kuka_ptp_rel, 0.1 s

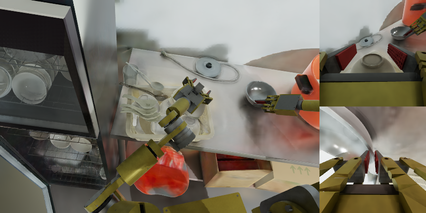R joints -90 97 -111 112 2 -72 -36, 558 -249 56, 59 35 -72, -72 64 -28, 12. L joints -107 -71 145 -113 -5 45 -9, 581 92 215, 64 -64 -44, -76 -62 -20, 71. Camera 38 465 939, 53 -20 -82, -20 -97 10

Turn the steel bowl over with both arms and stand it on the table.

R: PTP_REL {A1 0.05, A2 0.03, A3 0.02, A4 0.05, A5 0.04, A6 -0.40, A7 0.10}
R: GRIP(34.8)
L: PTP_REL {A1 0.96, A2 -0.04, A3 -0.35, A4 1.28, A5 0.73, A6 -2.61, A7 0.76}
L: GRIP(72.3)
